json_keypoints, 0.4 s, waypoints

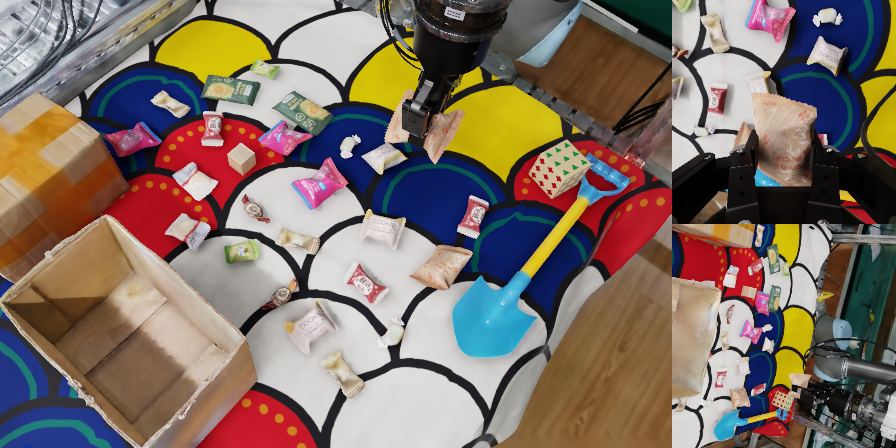R 354 157 209, 4 0 -100, -99 -13 -4, 43. Camera 784 327 744, -41 -28 -87, -62 79 4
{"arm": {"points": [349.6, 156.6, 329.0, 385.5, 161.1, 210.3, 323.1, 153.3, 207.8]}}

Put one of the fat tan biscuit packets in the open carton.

{"arm": {"points": [529.0, 115.0, 354.2, 571.1, 119.6, 237.6, 508.8, 111.7, 231.9]}}
